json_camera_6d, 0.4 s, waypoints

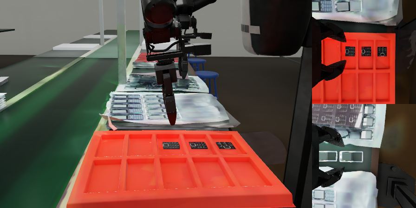R 126 -131 1475, -1 96 29, 9 29 -95, 67. L 45 44 891, 14 94 30, 5 30 -95, 61. Camera 397, 1 -96 -29
{"right": {"position": [0.126, -0.131, 1.475], "rotation": [0.996, -0.016, 0.084, 0.085, 0.290, -0.953], "gripper": 0.067}, "left": {"position": [0.045, 0.044, 0.891], "rotation": [0.989, -0.147, 0.006, 0.050, 0.296, -0.954], "gripper": 0.061}}

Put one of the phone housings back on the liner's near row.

{"right": {"position": [0.125, -0.049, 1.499], "rotation": [0.997, -0.016, 0.074, 0.076, 0.289, -0.954], "gripper": 0.068}, "left": {"position": [0.045, 0.044, 0.891], "rotation": [0.989, -0.148, 0.006, 0.050, 0.296, -0.954], "gripper": 0.062}}
